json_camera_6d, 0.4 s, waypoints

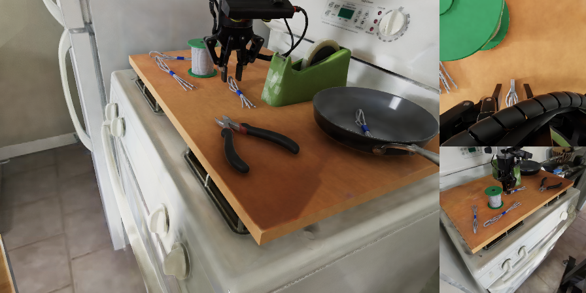R 27 -165 692, -6 82 57, 94 -15 30, 33. Camera 336, 5 -83 -56
{"arm": {"position": [0.027, -0.165, 0.692], "rotation": [-0.332, -0.553, 0.764, 0.942, -0.146, 0.304], "gripper": 0.033}}

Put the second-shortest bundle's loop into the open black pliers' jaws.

{"arm": {"position": [0.027, -0.155, 0.699], "rotation": [-0.330, -0.538, 0.776, 0.943, -0.144, 0.301], "gripper": 0.032}}
